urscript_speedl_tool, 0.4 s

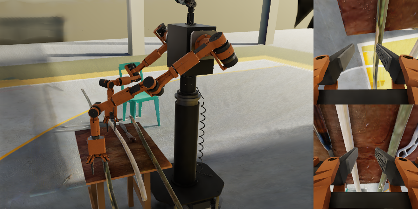R -322 849 1816, -4 100 -1, -94 -4 -34, 41. L -302 830 1267, 0 100 -1, 97 0 26, 51. Base. Camera 911, 0 34 94, 100 0 0

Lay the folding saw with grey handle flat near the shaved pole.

speedl(in_tool([0.043, 0.133, 0.006, -0.09, 0.00, 0.00]), a=5) # right
rq_move(105) # right
speedl(in_tool([0.000, 0.000, 0.000, 0.00, 0.00, 0.00]), a=5) # left
rq_move(69) # left
set_base([0.000, 0.000, 0.000])
